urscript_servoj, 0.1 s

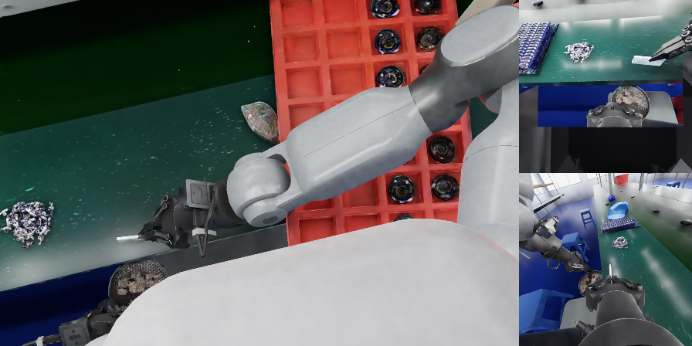R joints 1 61 -90 109 67 -15 10, 216 165 49, -3 72 -69, 98 -11 -16, 5. L joints 53 -18 65 -121 -73 -13 -54, 122 263 -40, 41 0 -91, -1 -100 -1, 4. Camera 113 -25 1086, 16 -4 -99, -23 -97 0
servoj([0.0157, 1.0644, -1.5623, 1.9103, 1.1709, -0.2559, 0.1794]) # right
rq_move(241) # right
servoj([0.9201, -0.3136, 1.1400, -2.1121, -1.2785, -0.2238, -0.9348]) # left
rq_move(244) # left

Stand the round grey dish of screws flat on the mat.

servoj([0.0013, 0.9650, -1.5332, 1.8734, 1.2521, -0.1820, 0.0939]) # right
rq_move(255) # right
servoj([0.9337, -0.3014, 1.1574, -2.1273, -1.2492, -0.2221, -0.9362]) # left
rq_move(255) # left
